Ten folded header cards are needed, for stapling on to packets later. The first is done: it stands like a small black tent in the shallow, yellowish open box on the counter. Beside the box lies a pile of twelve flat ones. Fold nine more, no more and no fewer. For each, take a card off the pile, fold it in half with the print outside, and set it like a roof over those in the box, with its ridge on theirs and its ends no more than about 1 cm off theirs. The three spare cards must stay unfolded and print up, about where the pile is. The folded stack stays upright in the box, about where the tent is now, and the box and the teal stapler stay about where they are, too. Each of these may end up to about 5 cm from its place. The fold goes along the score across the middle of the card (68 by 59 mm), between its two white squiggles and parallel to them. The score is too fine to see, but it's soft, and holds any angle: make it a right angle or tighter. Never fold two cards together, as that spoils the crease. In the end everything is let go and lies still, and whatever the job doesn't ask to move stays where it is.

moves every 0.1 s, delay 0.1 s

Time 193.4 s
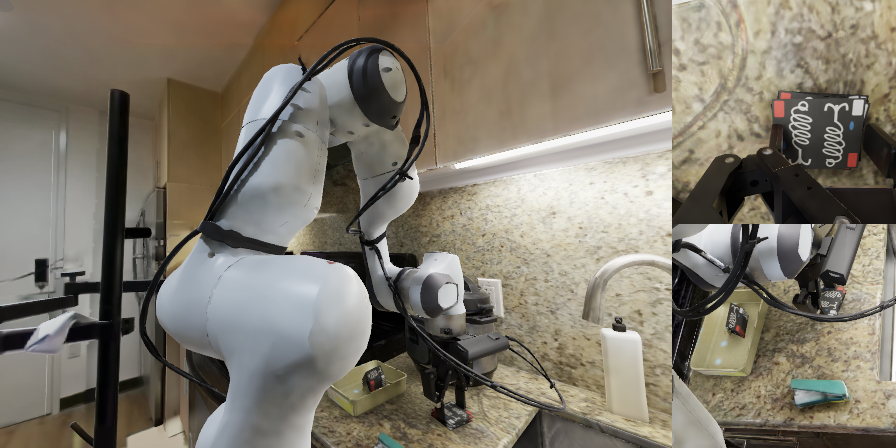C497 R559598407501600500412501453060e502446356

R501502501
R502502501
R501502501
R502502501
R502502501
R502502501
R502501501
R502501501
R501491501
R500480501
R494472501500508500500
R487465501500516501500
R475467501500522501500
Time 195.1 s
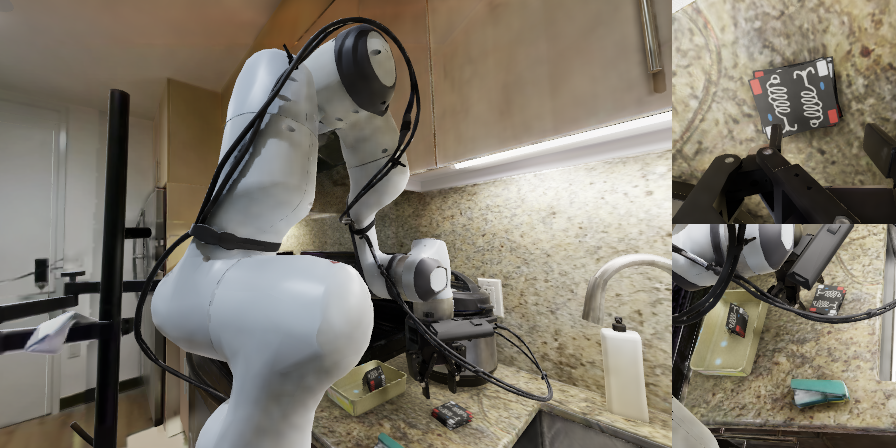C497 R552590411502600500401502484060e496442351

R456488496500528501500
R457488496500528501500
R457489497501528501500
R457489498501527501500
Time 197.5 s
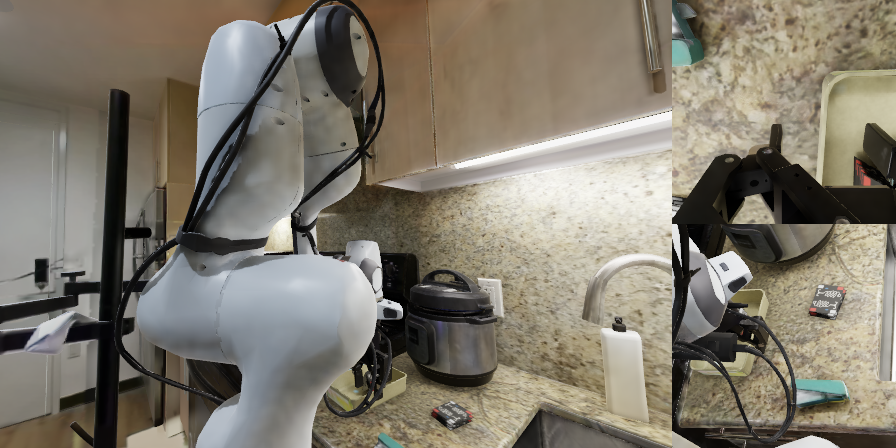C497 R514590414501600499441501581060e486438344

R494500497
R494500497
R494499498
R496498499
R498498499
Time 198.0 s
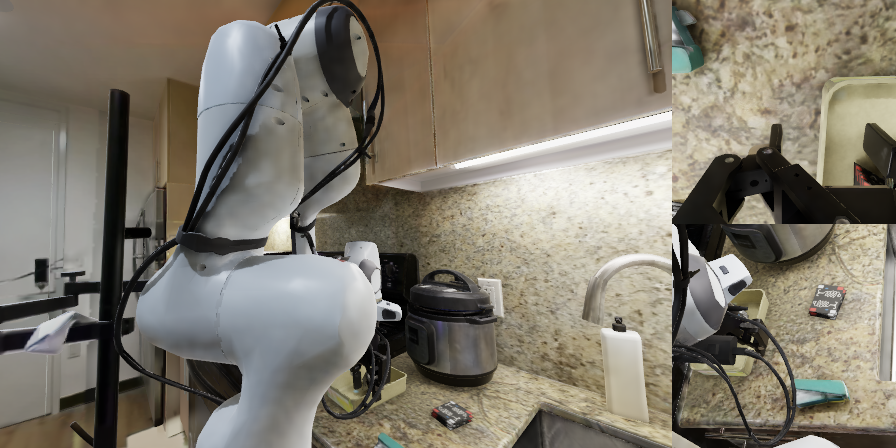C497 R513591413500600499441501581060e485438344

R499497500
R500497499
R500498500
hold
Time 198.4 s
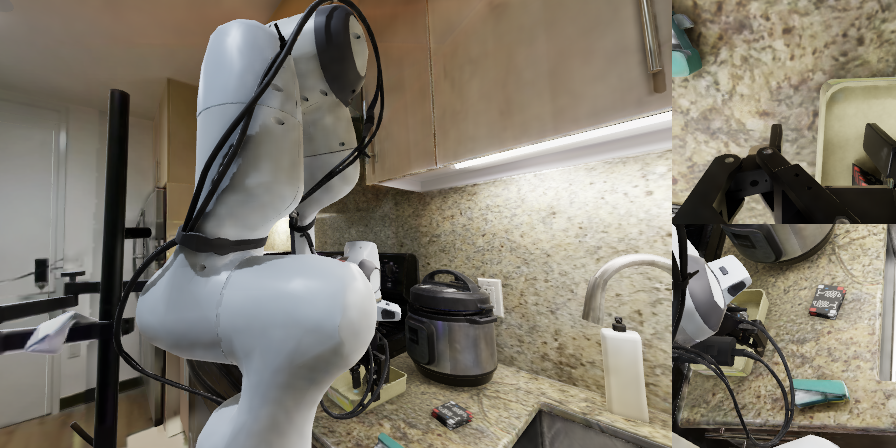C497 R513590413500600500442500581060e485438343

hold
hold
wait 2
R500488499500500500505
R500476499500500500505
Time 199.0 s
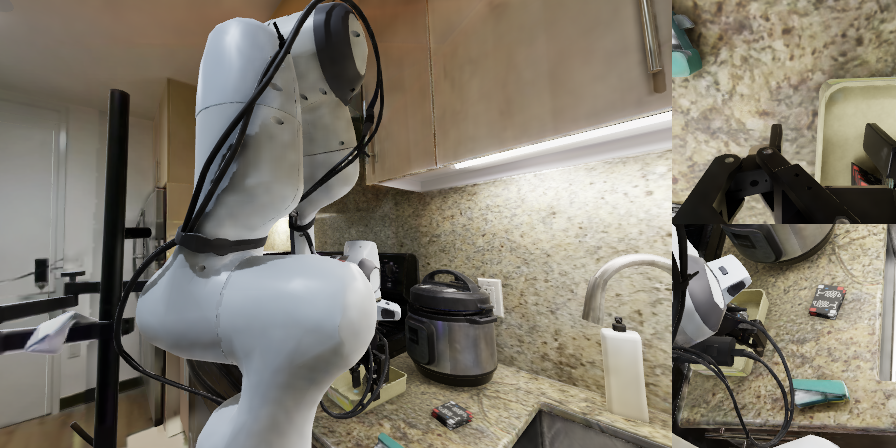C497 R513590413500600500442500581061e485438342

R510475497499491500517
R521478496499483500513
R533486493499477499511
R542493492498474499500
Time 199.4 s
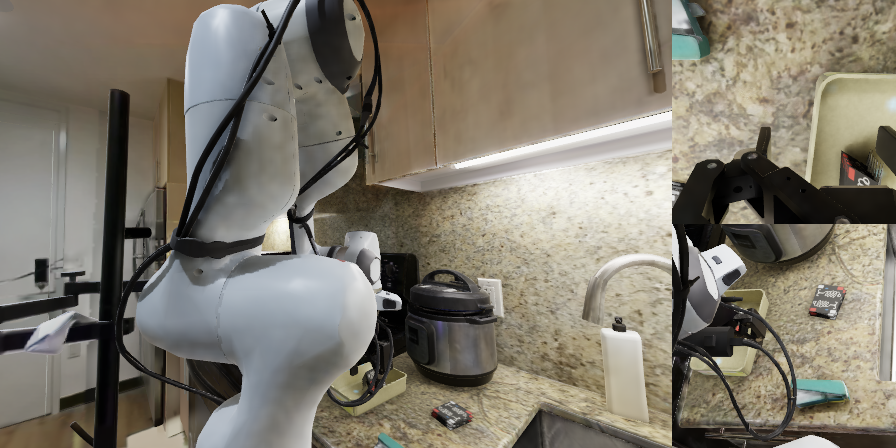C497 R516583413500600502430499571078e484437337

R546498492498473499500
R546499494497472499500
R546501495497472499500
R547504496497471499500
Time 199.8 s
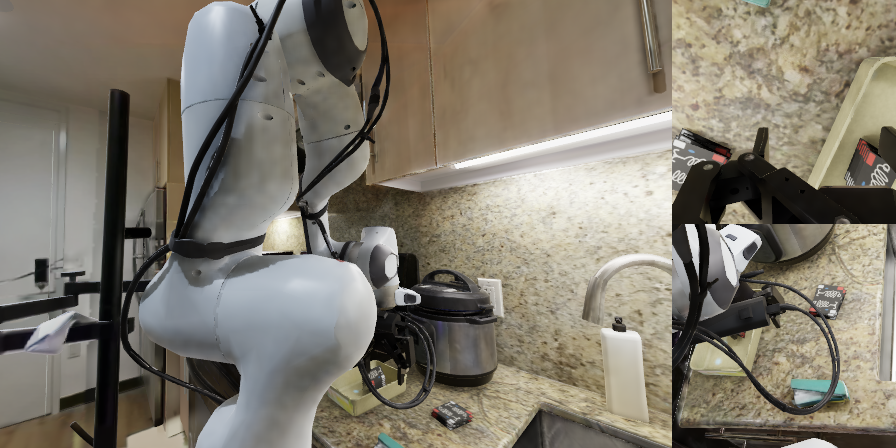C497 R527582411500600502413499549078e486437336

R547507496497471499500
R547509496496471500500
R547512497496472500500
R547514497497472500500
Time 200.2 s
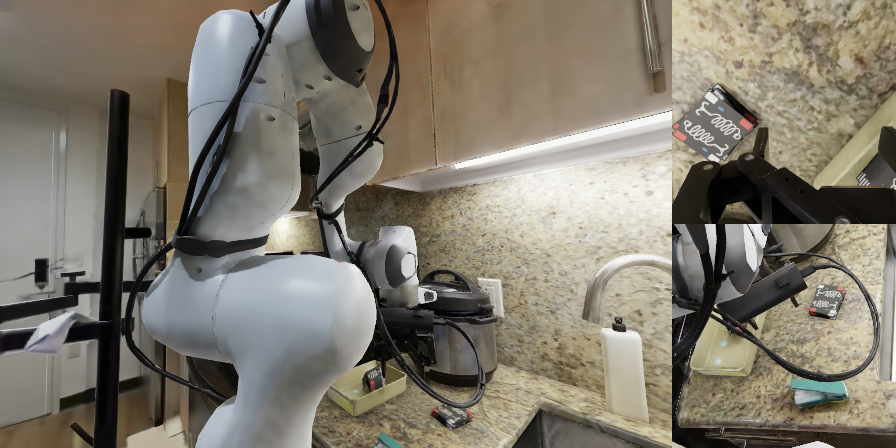C497 R537583410501600502403500525078e489437339

R547515497497472500500
R546517497497472500500
R545520498497472500500
R542523499498473500500
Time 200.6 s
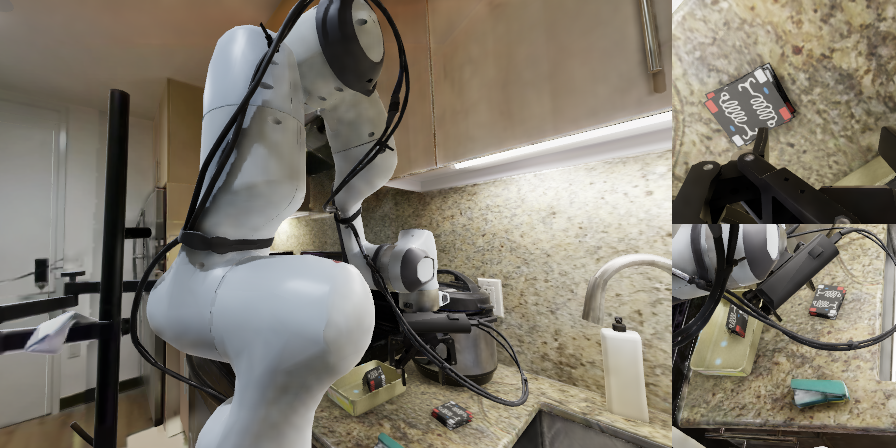C497 R547586408500600501400501497078e493439344

R533521500498480499500
R528522501498483499500
R523522503499484499500
R521521504499485499500
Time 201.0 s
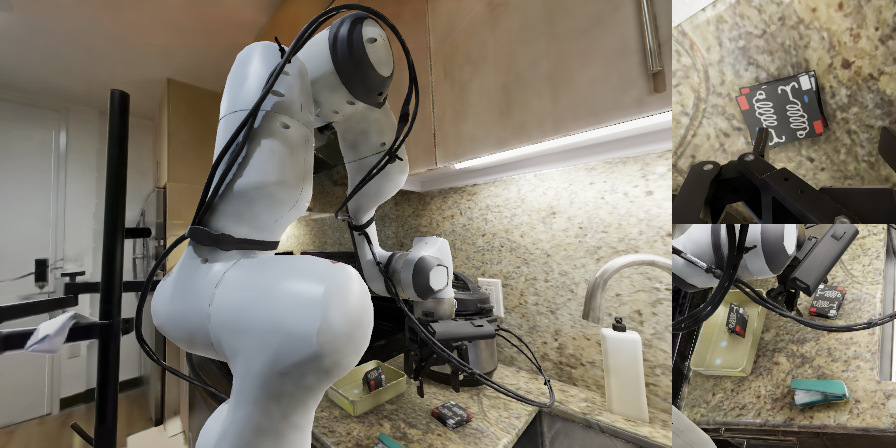C497 R553590407500600500403500477078e497442349

R520520503499487499500
R518517503499491499500
R516515503500491499500
R515514503500489499500
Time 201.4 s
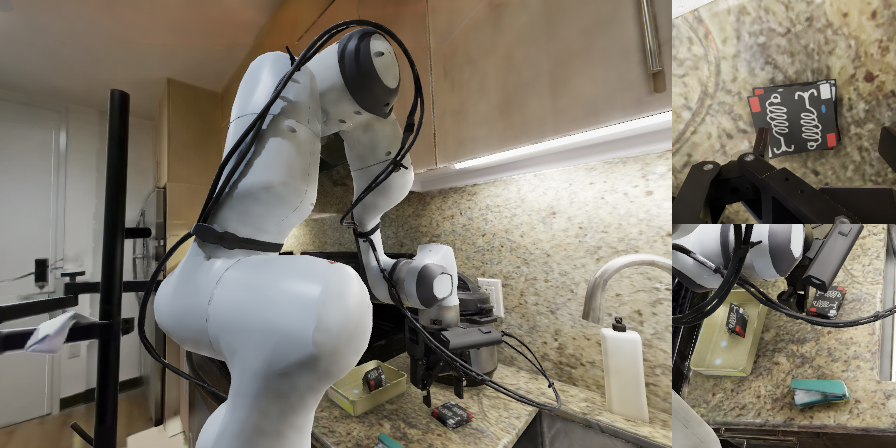C497 R556594407500600499406500467078e499444353

R515514503500488499500
R515515503500487500500
R515513503500489500500
R514511503500493499500
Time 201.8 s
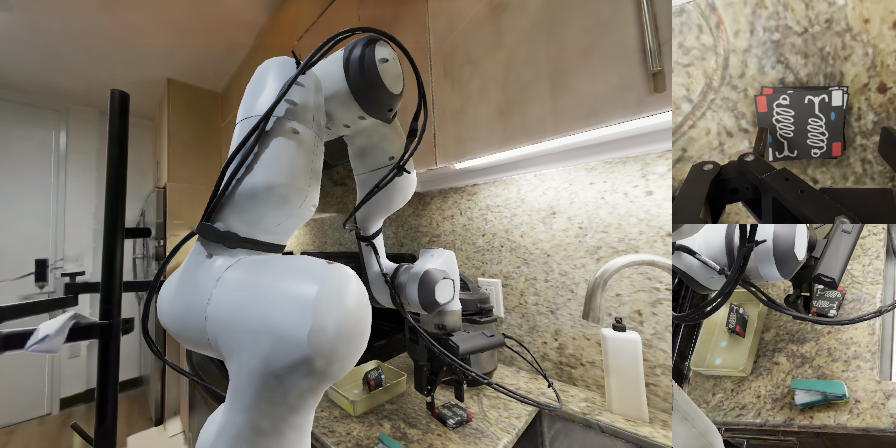C497 R557597407500600500410500456078e501445354

R513509503500496499500
R511507504
R511506504
R511505503
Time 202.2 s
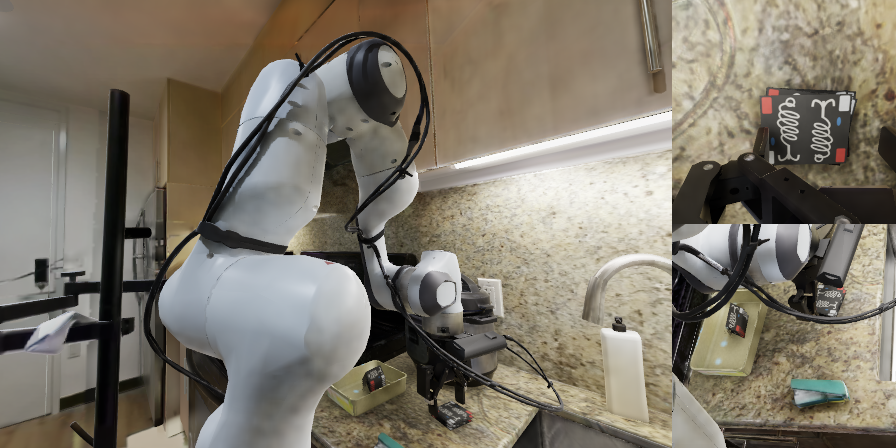C497 R557597407500600500412500453078e502446355

R510505502
R507505501
R503503501
hold
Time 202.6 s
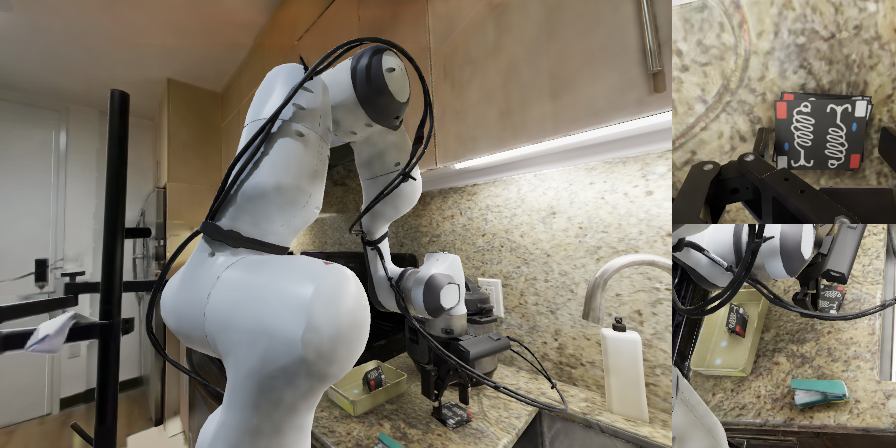C497 R560599408501600500412501453078e503447356

hold
R499498500
R499498499
R499498499
R499498499
R499498499
R499498499
R499498499
R499498499
R500498499
R500498499500500501500
hold
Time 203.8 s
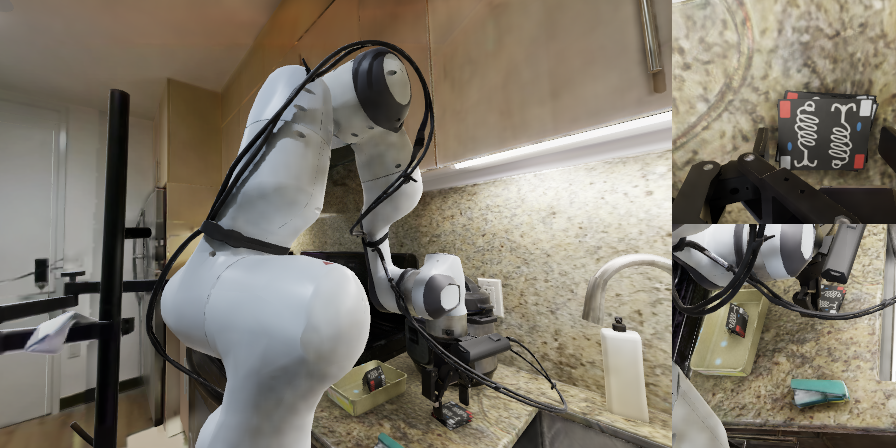C497 R560599408501600500412501452078e504447357

hold
hold
R499500498
R499500499
hold
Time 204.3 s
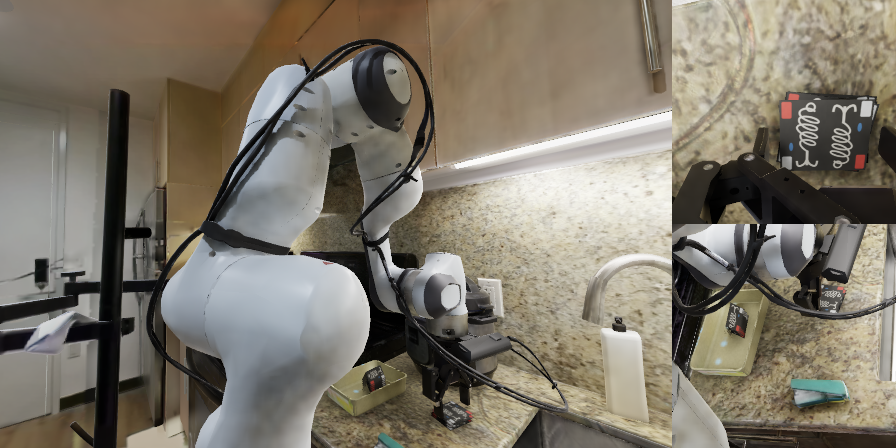C497 R560599408501600500412501453078e504447356

hold
hold
hold
hold
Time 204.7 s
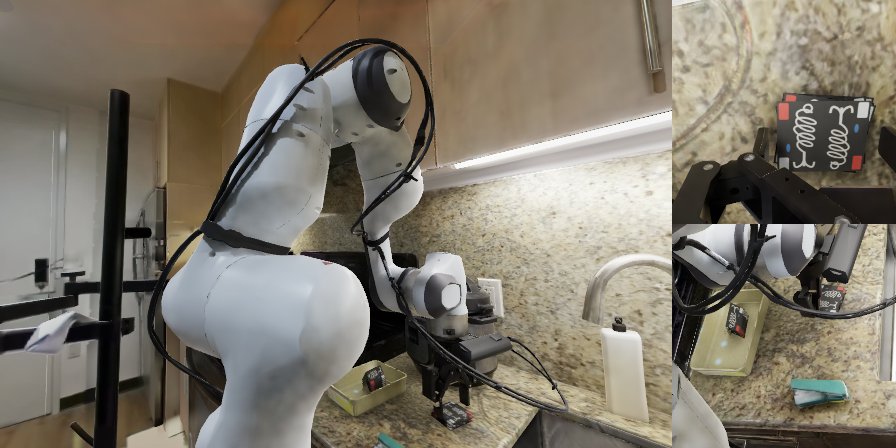C497 R560599408500600499412500452078e504447356

R500501501
hold
hold
hold
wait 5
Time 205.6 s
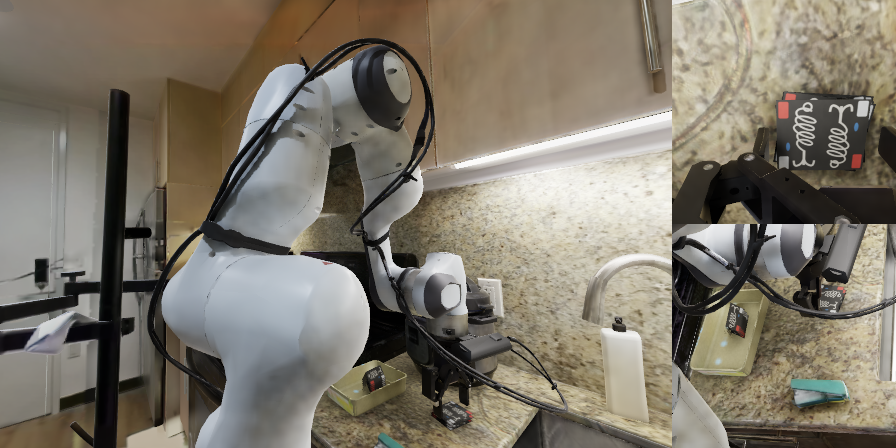C497 R560599408500600500412500452078e504447356

R501502500
R501502500
R501502500
R501502500
R501502501
R500502501
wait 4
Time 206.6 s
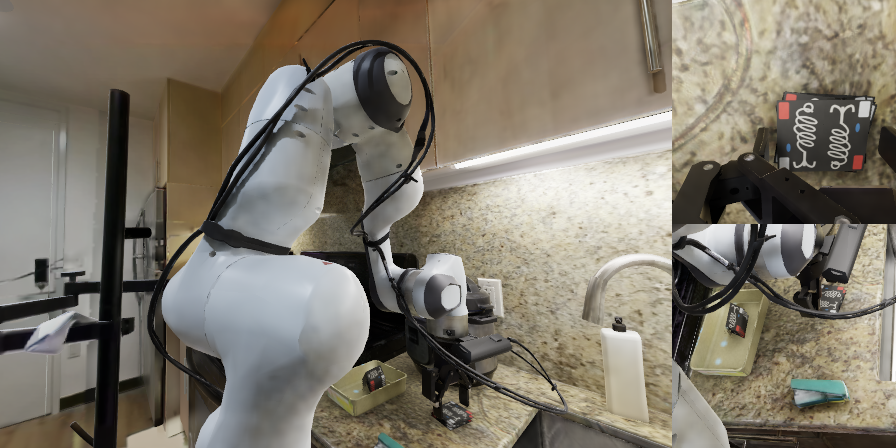C497 R560599408500600500412500452078e504447357

hold
R500499500
hold
hold
hold
hold
hold
hold
R500498500
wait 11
R499501498
R498501498
R498501498
R498501498
R499501498
hold
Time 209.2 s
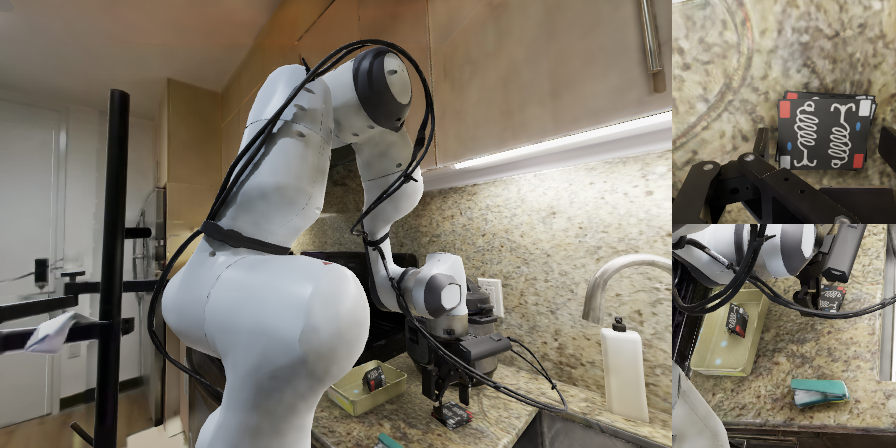C497 R560599408500600500412500452078e504447357

hold
hold
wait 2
R500500500500501500482
R500500500500501500482
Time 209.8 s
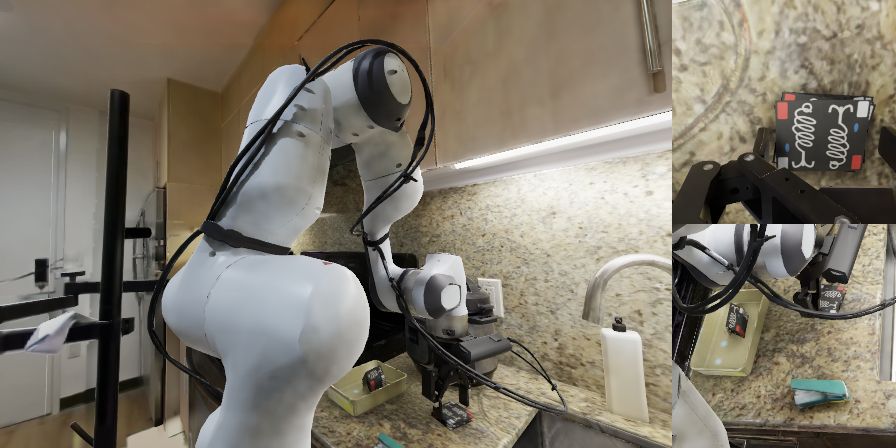C497 R560599408500600499412500453072e504447357

R500500500500500500484
R500500500500500500493
hold
hold
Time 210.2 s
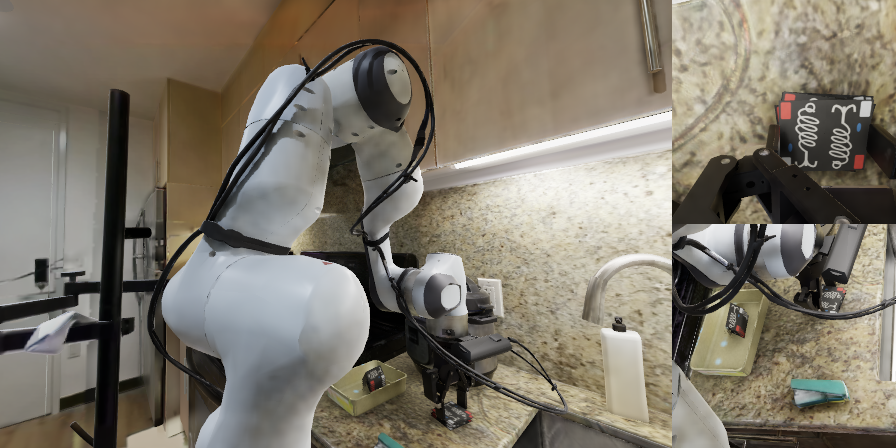C497 R560599408500600500412500453064e503446356

R500489500
R499479500
R493471500499508500490
R486467499499516500490
R477472499499522500490
R469479500499525500490
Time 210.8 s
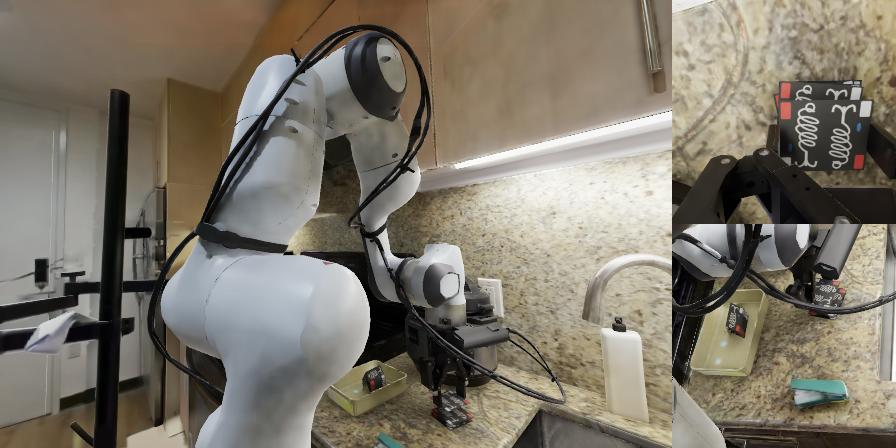C497 R558591409500600501406500465064e500444352

R463487500498526500490
R462492500498526500490
R462495500498526500490
R464496500499527500490
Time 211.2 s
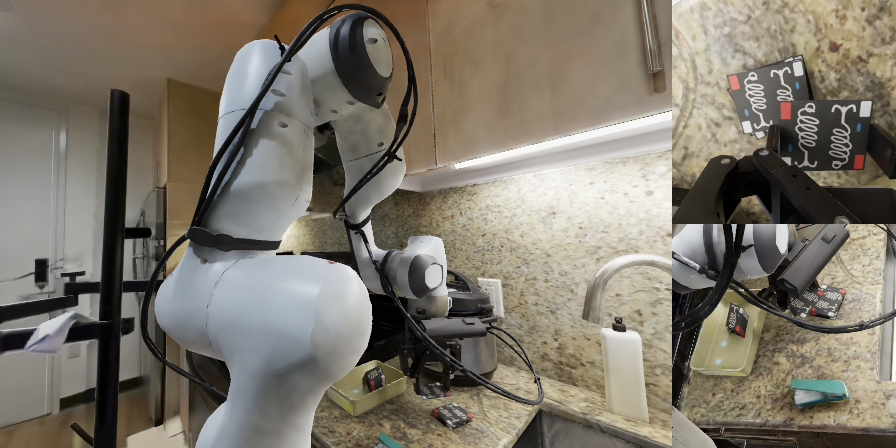C497 R547588410499600500400499493064e494441347

R465495501499527499490
R465495502499527499490
R465495504500526499490
R465495504500526499490
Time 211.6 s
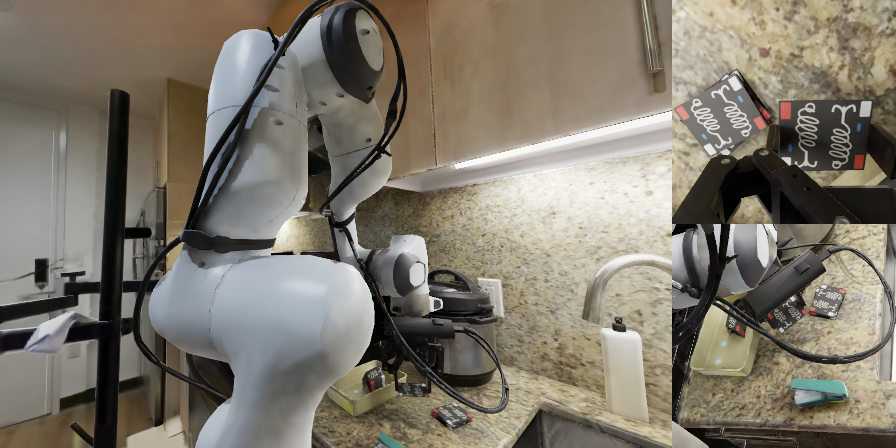C497 R536587410499600500402499522064e491439344

R465496505500527498490
R465496505500527498490
R464497505500527498490
R466499504500525498490
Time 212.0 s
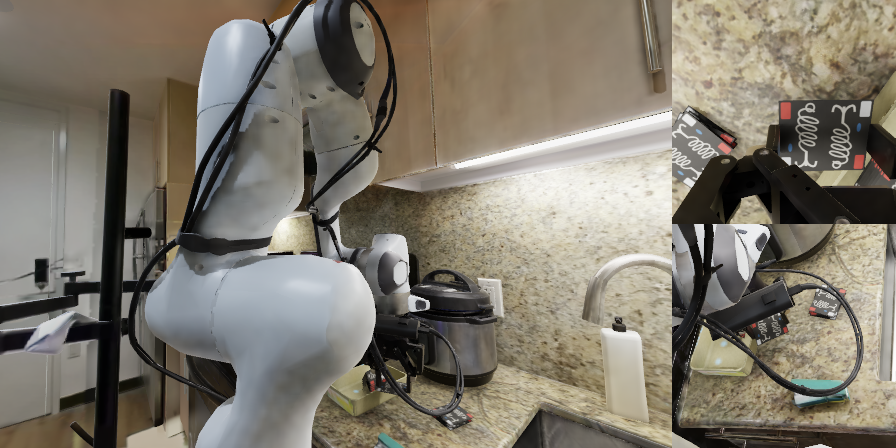C497 R526587412499600500413499549064e488438342

R475499503500518499490
R480502503500515499490
R484504503500514499490
R485505503500513499490
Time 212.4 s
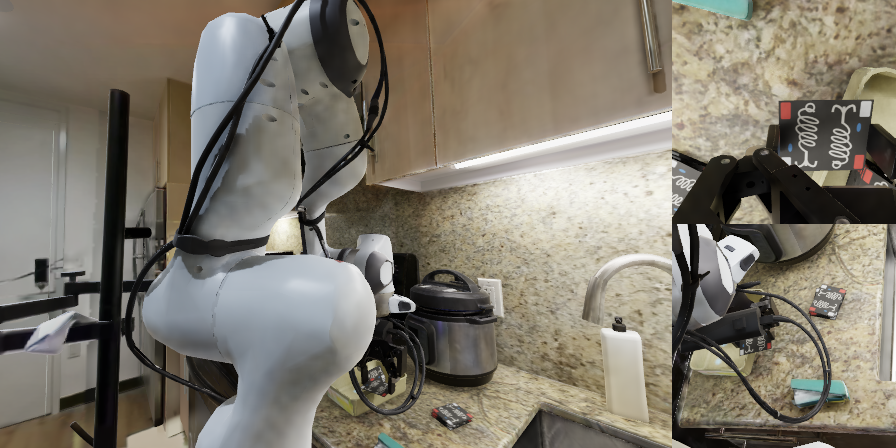C497 R519587412499600500424499565064e485437340

R486506504500511499490
R488505504500508499490
R490506504500509499490
R491507504500511499490
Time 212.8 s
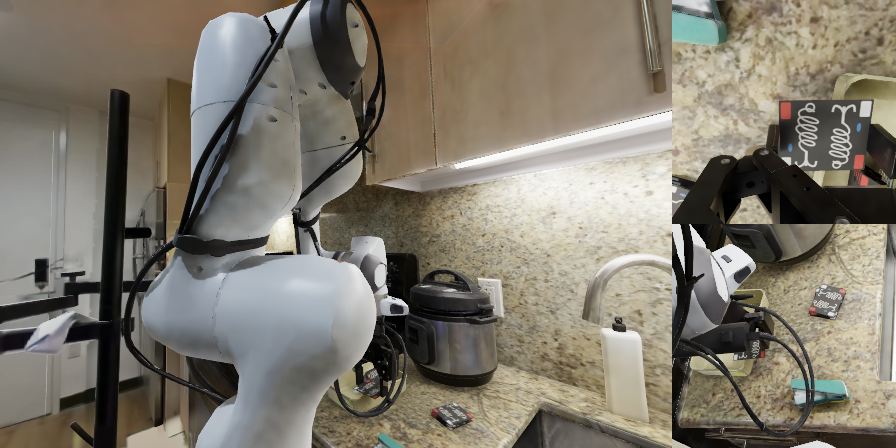C497 R515588412499600500432499573064e485437341

R491509504500512499490
R491510504500512499490
R493509504500508499490
R495508503499504499490
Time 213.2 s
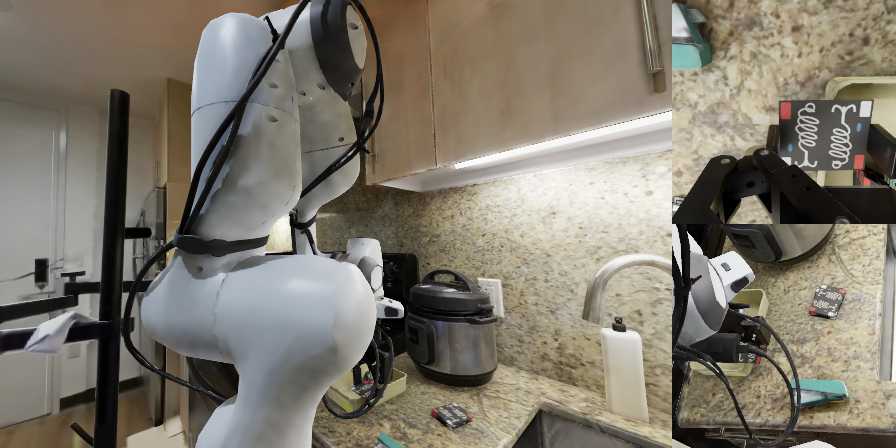C497 R513589412499600501441499581064e485437341

R497506503
R498505504
R499505504
R499505504
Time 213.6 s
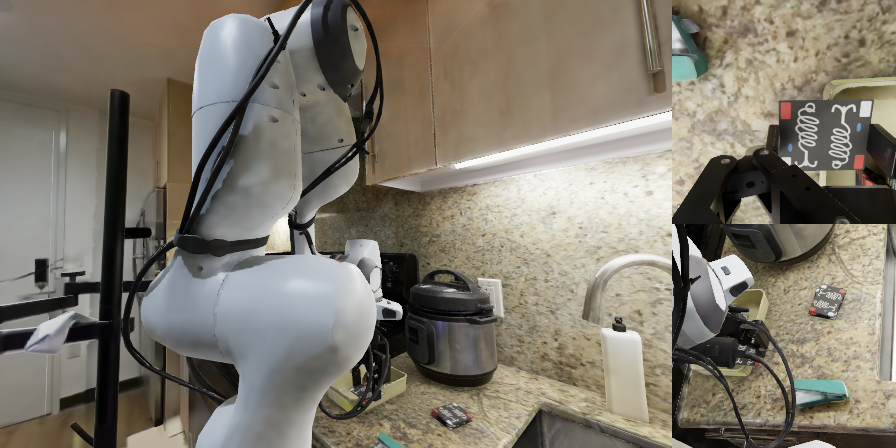C497 R513589412500600500443499582064e485437342

R499505504
R500503504
R501502504
R501500504
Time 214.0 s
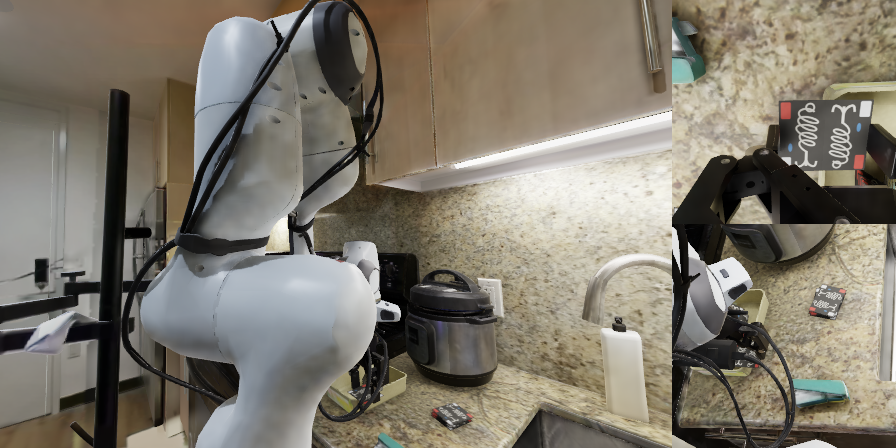C497 R512591413500600500442500582064e485438343

R501499503
hold
hold
hold
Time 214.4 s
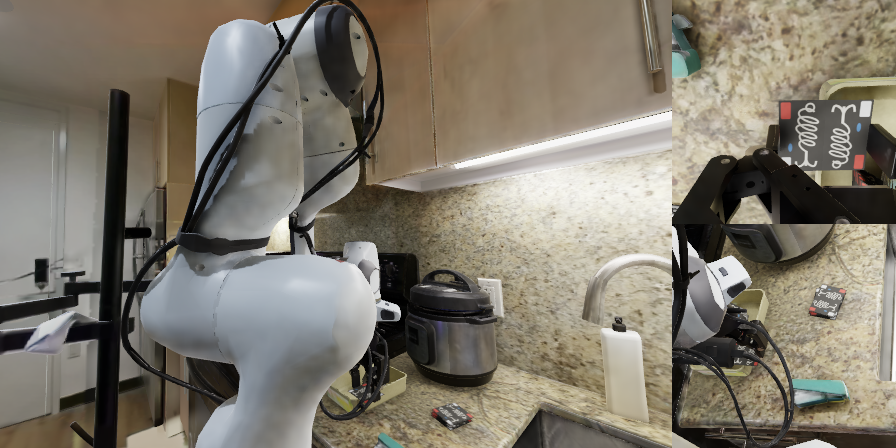C497 R513591414500600500442500582064e485438343

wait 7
R499499498501500500490
R499499498501499500490
R499499498
R499499498
R499499498
R499499498
R499498499
R500498499
hold
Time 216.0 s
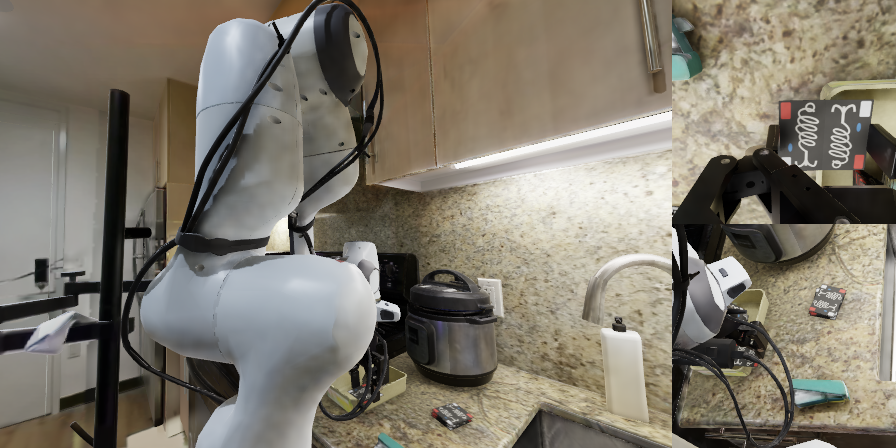C497 R512590413500600500442500581064e485438343

hold
hold
hold
hold
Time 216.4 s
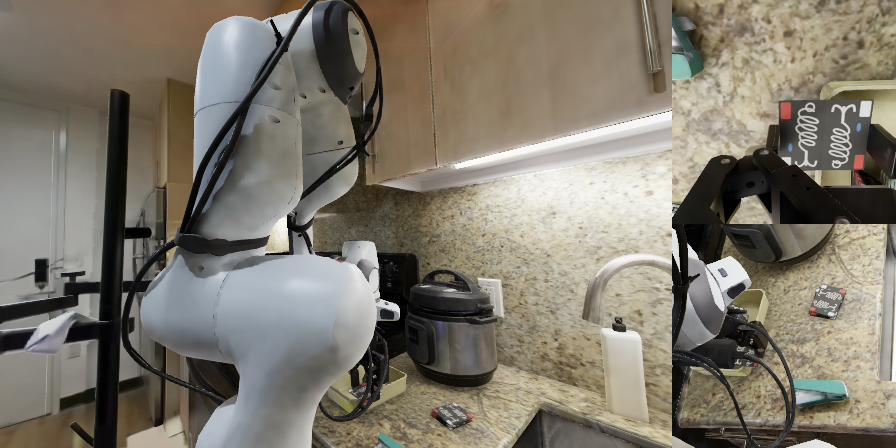C497 R512590413501600501441500581064e485438342

hold
R500501501500501501514
R500501501500500501510
R501501501500500501510
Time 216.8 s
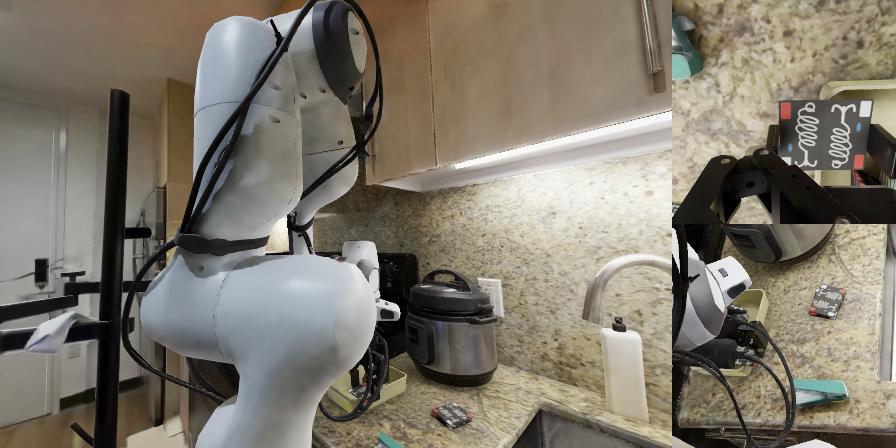C497 R512590413500600501441499581070e485438342

hold
R502496502
R503491504499501500500
R503491504
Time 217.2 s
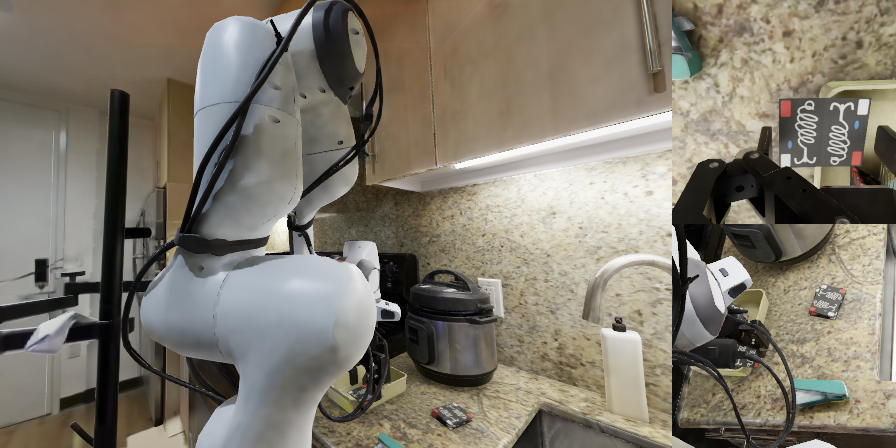C497 R512590413500600502441499581073e485438342

R502491503
R502494501498501500473
R501497500498501500473
R501500500498501500474
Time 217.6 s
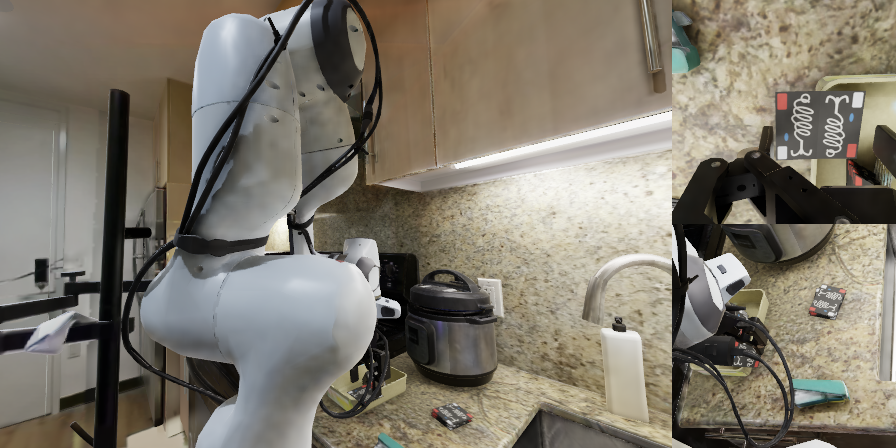C497 R513588414500600502441498581063e484437341

R501502500498501500483
R503508502498501500492
R505513504
R505519504
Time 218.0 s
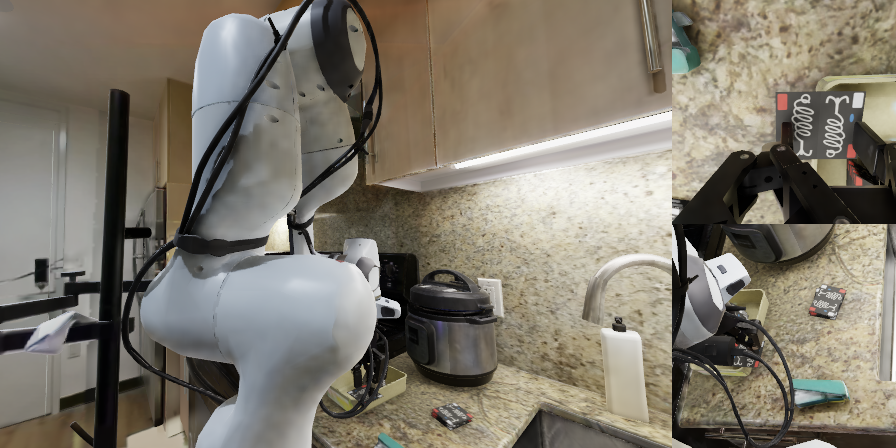C497 R512589414500600502441499581046e485438342

R506523505
R504524503
R502523501
R501518501499501500491
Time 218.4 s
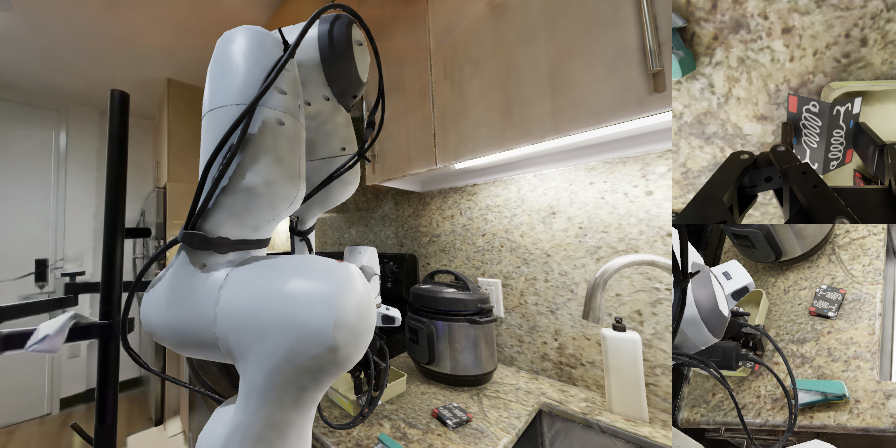C497 R513594413500600501441499581046e486439347

R501512501499501500491
R501507502499501500493
R502504503
R502503504
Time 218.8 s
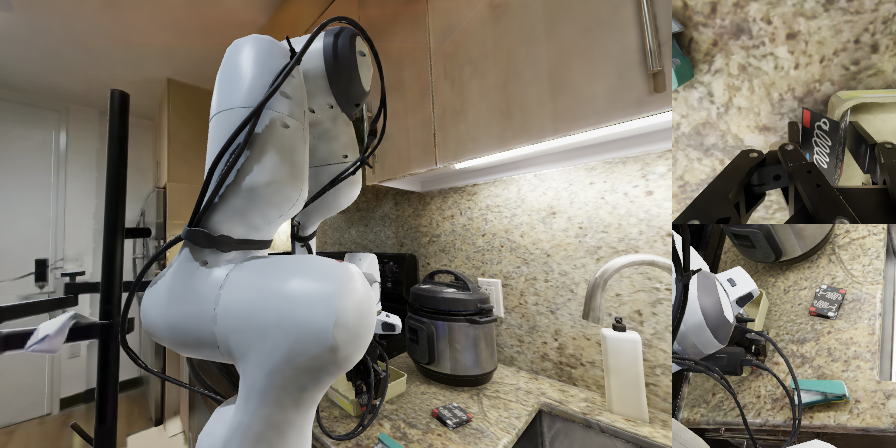C497 R512597412500600500441500581037e487440349

R502503504
R502502504500501500522
R502502504500501500522
R501502503500501500520
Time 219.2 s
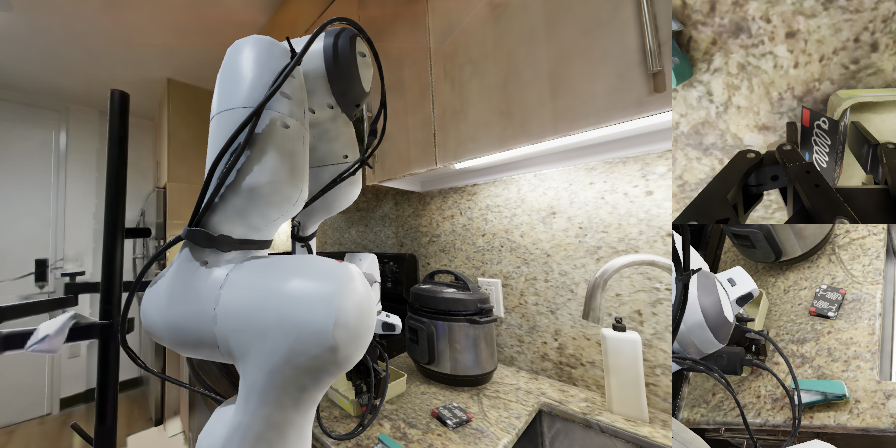C497 R513597413500600501442499581048e488440350

R501502502500501500512
R499494501
R499487500
R499470499500500500519
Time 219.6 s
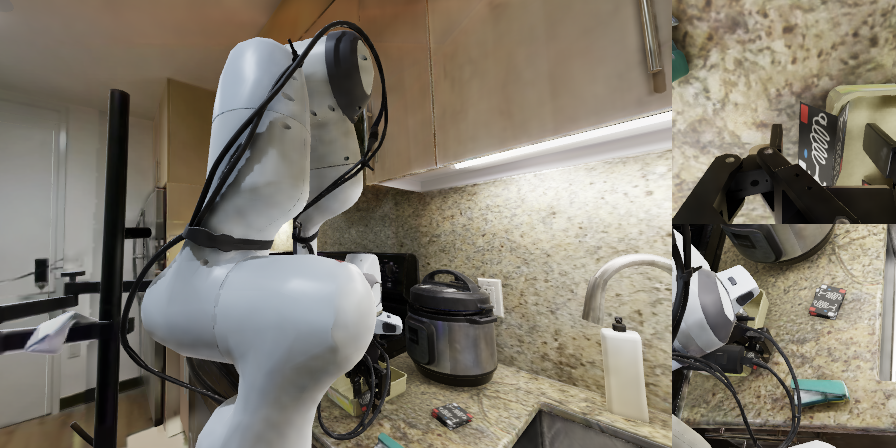C497 R513597414500600501442499582060e487440349

R498455497499500500519
R498459495499478500517
R498468494499455499508
R498481492499436499500
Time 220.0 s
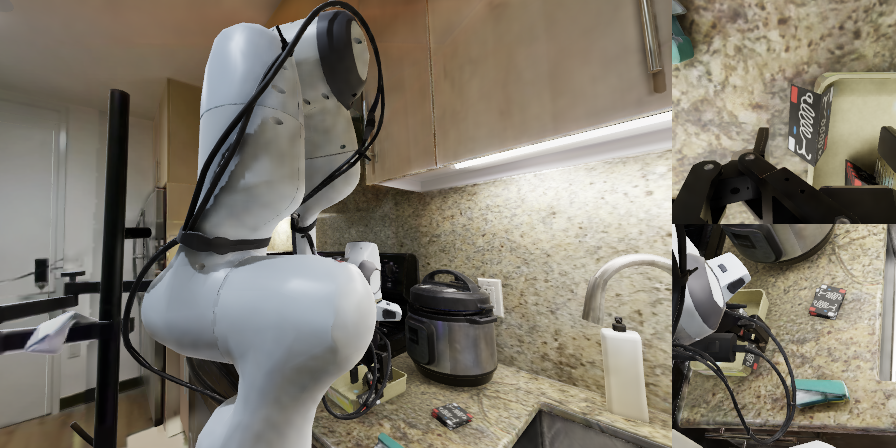C497 R513588416500600501425499566078e485438344

R498491490499428499500
R497495489498424500500
R497496489498422500500
R497496490499421500500
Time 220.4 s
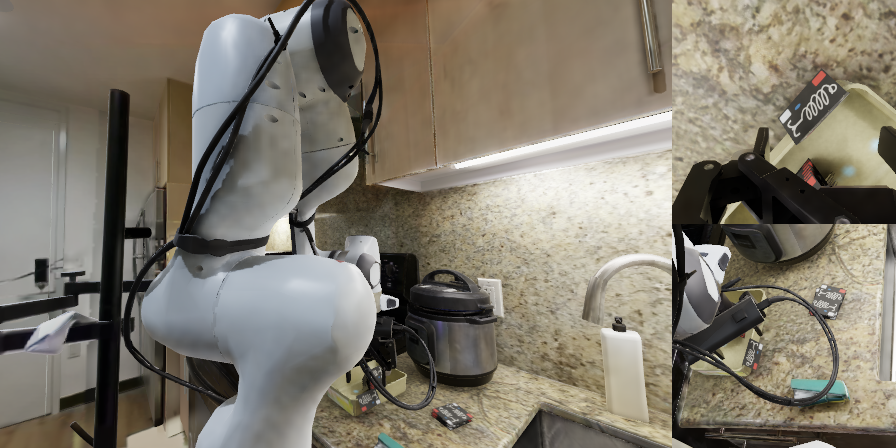C497 R513587415500600501400500498077e484437341

R497495492499420500500
R497498492499442500500
R497501493499465500500
R498504493499482500500
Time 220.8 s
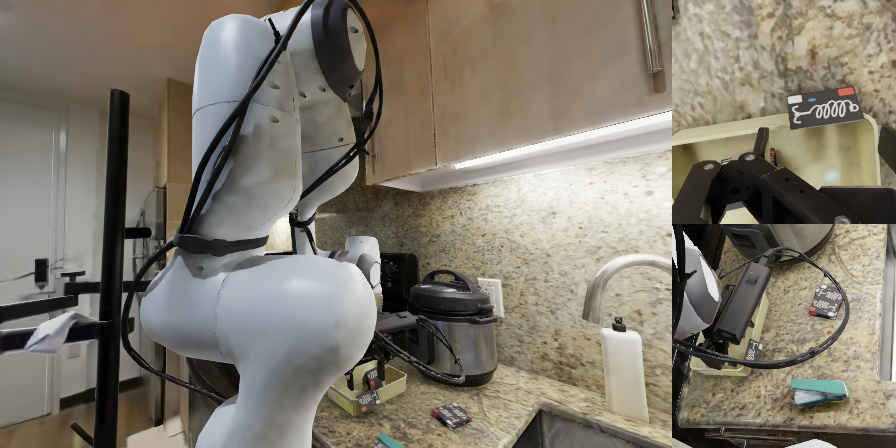C497 R514587415500600501414501449077e485438342

R499507493499490500500
R500509494499494500500
R500508495500495500500
R500505497500496500500
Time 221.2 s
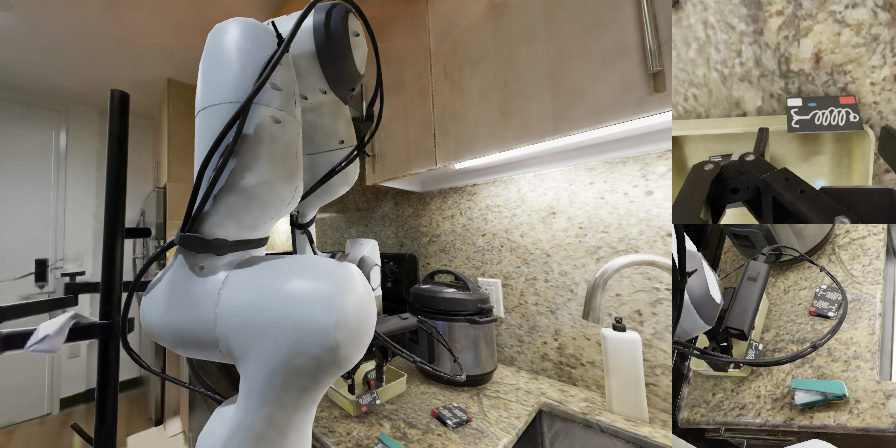C497 R513590414499600500417499445077e485438343

R500502498500496500500
R500500498501497500500
R501499499501497500500
hold
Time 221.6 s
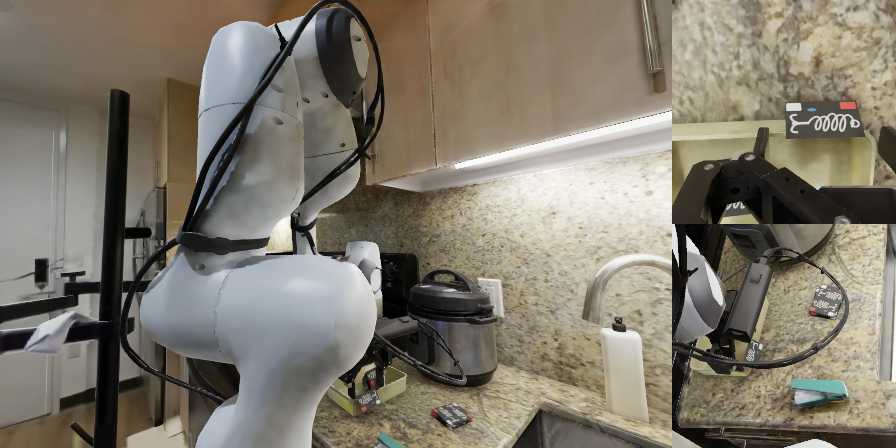C497 R514591414499600500417499444077e486438344

R499499499
R498499499
R498499499
R498499498
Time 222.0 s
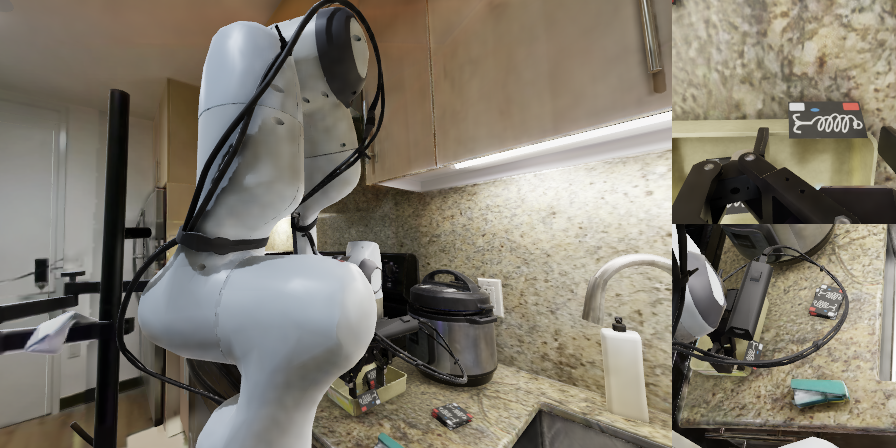C497 R514590414500600500419500442077e486438344

R499499498
R499499498
R499498498
R499498499
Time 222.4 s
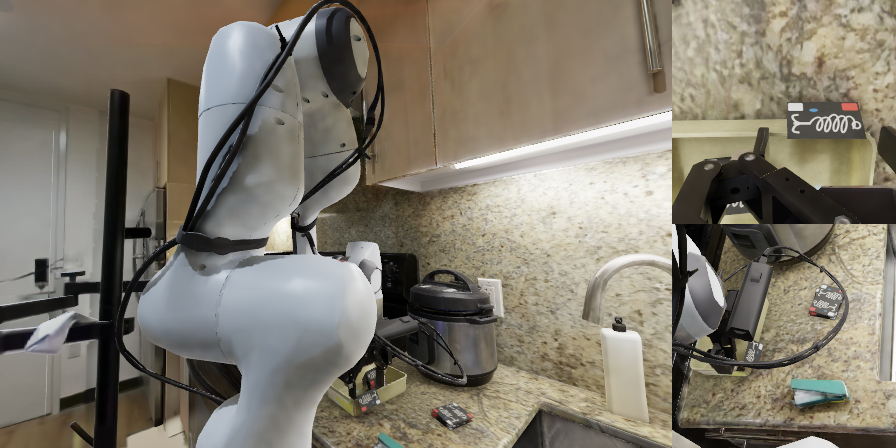C497 R514591414499600500419499442077e486438344

R500498499
R500498500
hold
hold
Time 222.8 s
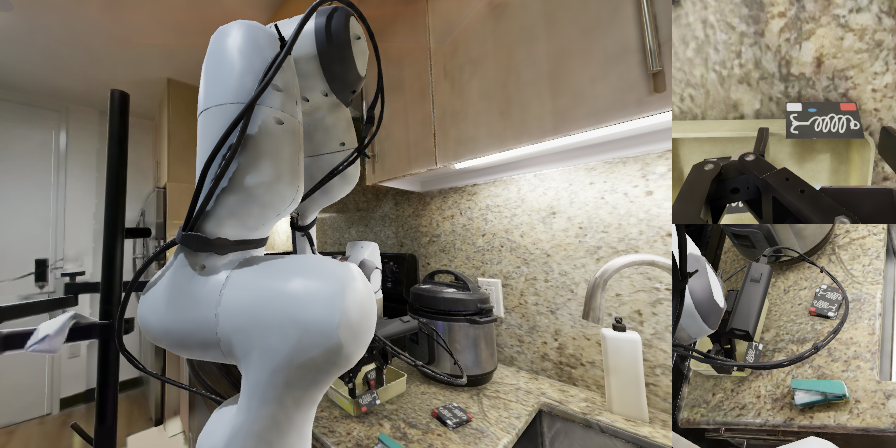C497 R513590414499600500419500442077e485438344

hold
hold
hold
R500500500500500500474
R500500500500500500474
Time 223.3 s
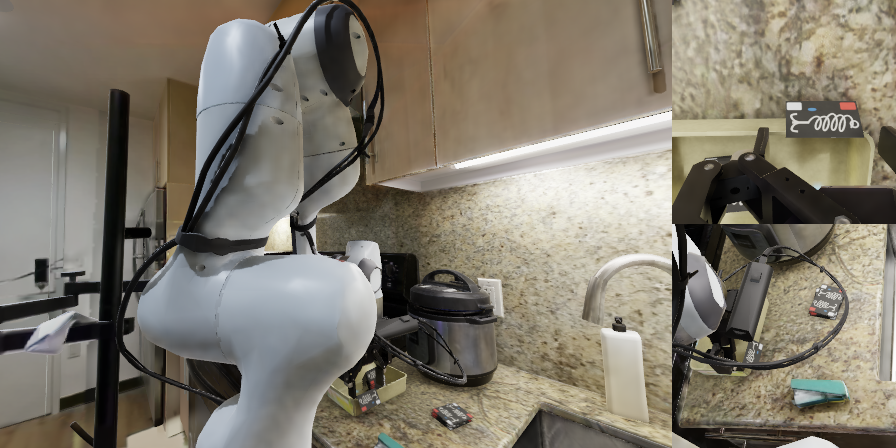C497 R513590414499600500419500442076e485438343

R500500500500500500476
R500500500500500500485
R500500500500500500494
hold
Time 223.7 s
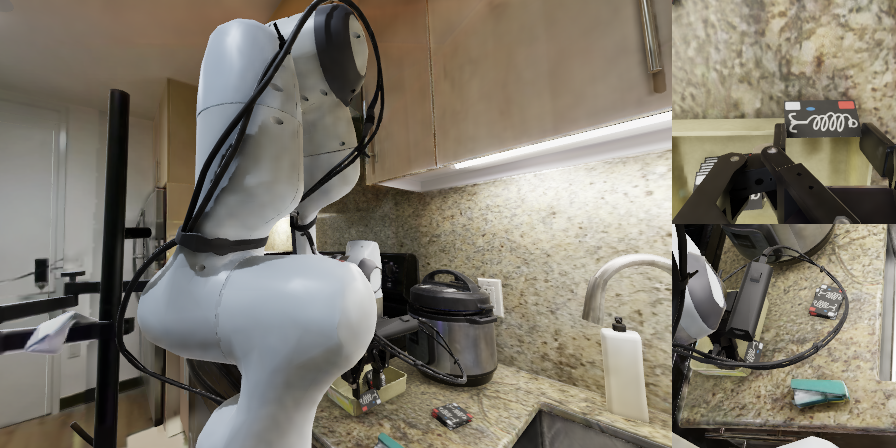C497 R513590414499600500419500442055e485438342

R502491501
R504482502
R506473503
R508466504
R508465503499499500500
